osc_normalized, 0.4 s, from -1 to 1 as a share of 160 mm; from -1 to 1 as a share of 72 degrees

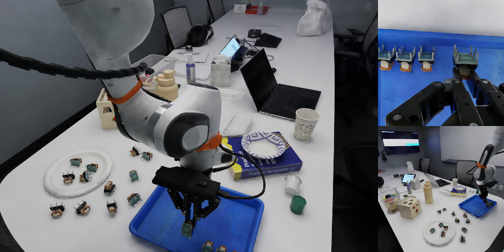R 371 -224 89, -26 0 -96, 1 100 0, 15. Camera 20 -385 641, 76 34 -56, 38 -92 -4

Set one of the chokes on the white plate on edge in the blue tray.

[0.001, 0.009, -0.001, 0.000, 0.000, 0.002, 1.00]
